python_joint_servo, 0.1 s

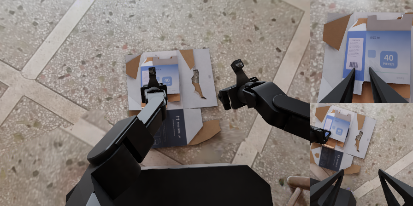R joints -51 47 88 -99 -74 -34 44, 425 -233 230, 33 11 -94, 33 -94 0, 83. L joints 35 9 -59 23 58 30 -14, 513 25 38, 54 2 -84, 6 -100 2, 33. Camera 226 64 950, 23 -5 -97, -5 -100 4
right.servo_j([-0.890, 0.827, 1.535, -1.722, -1.286, -0.597, 0.761])
right.gripper.move(0.083)
left.servo_j([0.615, 0.151, -1.025, 0.397, 1.019, 0.530, -0.240])
left.gripper.move(0.033)

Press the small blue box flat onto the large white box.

left.servo_j([0.585, 0.086, -1.034, 0.478, 1.009, 0.550, -0.261])
left.gripper.move(0.034)
